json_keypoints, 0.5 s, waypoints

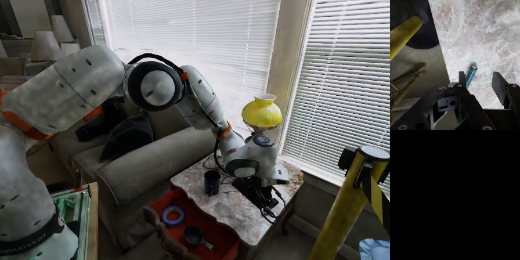R 722 -27 87, 20 3 -98, -15 99 0, 40. Camera 236 -437 728, 36 82 -45, 92 -40 0
{"arm": {"points": [697.3, -31.1, 204.1, 726.3, -57.0, 86.8, 717.2, 2.1, 86.7]}}

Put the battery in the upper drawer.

{"arm": {"points": [743.1, -19.8, 185.4, 766.0, -50.6, 67.9, 769.3, 8.8, 68.1]}}
